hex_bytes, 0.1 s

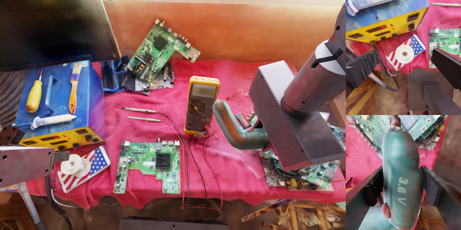R 203 372 130, 17 99 4, 17 1 -99, 47. L -284 348 85, 1 95 31, 100 0 -4, 75. Camera 529, -2 89 46, 100 2 0

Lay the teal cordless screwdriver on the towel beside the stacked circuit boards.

7BE8948BE7B67FC951FFA80080080080080080038B
